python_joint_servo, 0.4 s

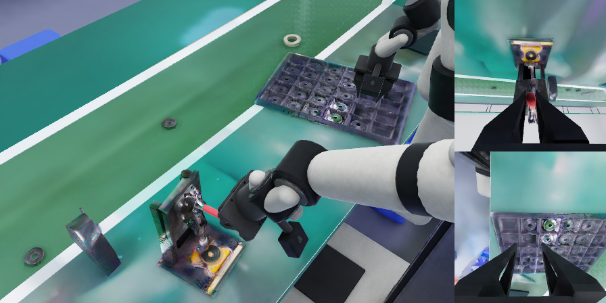R joints -75 80 -110 -140 -14 36 -44, 204 -196 115, 0 1 -100, 96 27 1, 44. L joints -75 120 -107 -134 -97 -19 -15, 207 358 177, 47 9 -88, -17 99 1, 16. Camera -41 650 762, 44 -52 -73, -76 -65 0
right.servo_j([-1.305, 1.399, -1.927, -2.435, -0.242, 0.631, -0.775])
right.gripper.move(0.044)
left.servo_j([-1.317, 2.093, -1.859, -2.331, -1.688, -0.334, -0.267])
left.gripper.move(0.016)

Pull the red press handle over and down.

left.servo_j([-1.388, 2.238, -1.755, -2.424, -1.649, -0.518, -0.227])
left.gripper.move(0.012)
